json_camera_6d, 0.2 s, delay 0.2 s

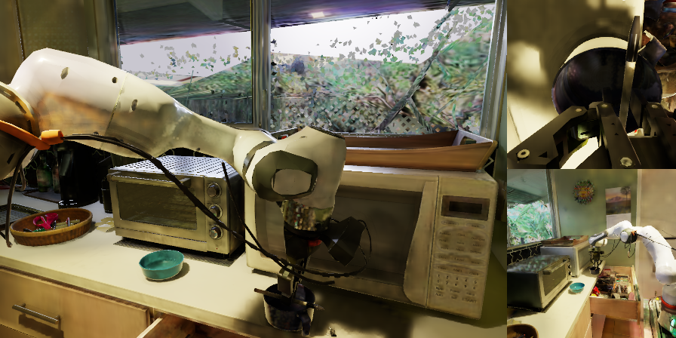R 73 259 655, -14 95 29, -45 20 -87, 24. Camera 438, -1 -98 -19
{"arm": {"position": [0.073, 0.259, 0.655], "rotation": [0.879, 0.257, -0.400, -0.454, 0.201, -0.868], "gripper": 0.024}}

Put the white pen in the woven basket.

{"arm": {"position": [0.068, 0.264, 0.654], "rotation": [0.885, 0.244, -0.397, -0.446, 0.199, -0.872], "gripper": 0.000}}
